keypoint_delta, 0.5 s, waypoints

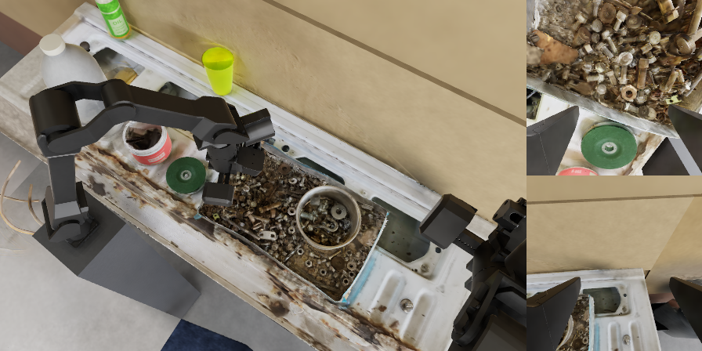R 320 525 152, 47 62 63, 80 1 -60, 86. L -85 833 371, -1 100 1, -13 1 -99, 86. Camera 914, 0 91 41, 100 0 0

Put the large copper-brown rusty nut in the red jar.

L501512492487497501494502491
